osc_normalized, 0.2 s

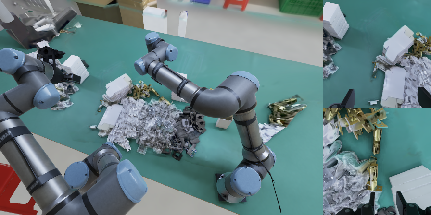R 600 10 187, -10 -16 -98, 79 -61 2, 34. L 376 428 439, 49 -2 -87, -3 -100 1, 88. Camera -142 -27 1057, 53 3 -85, 3 -100 -2

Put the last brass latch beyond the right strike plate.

[-0.028, -0.034, -0.240, -0.010, -0.002, -0.030, 0.22, 0.000, 0.000, 0.000, 0.000, 0.000, 0.000, -1.00]
